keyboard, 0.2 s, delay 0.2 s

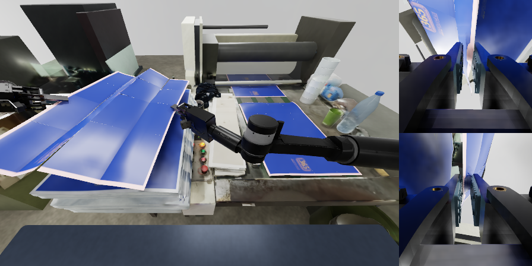R -99 317 461, -67 12 74, -16 -99 2, 9. L -544 283 475, 67 43 60, -56 83 4, 9. Base. Camera 647, 0 70 71, 100 1 0

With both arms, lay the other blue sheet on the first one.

R> d2 x9 L> a2 x9
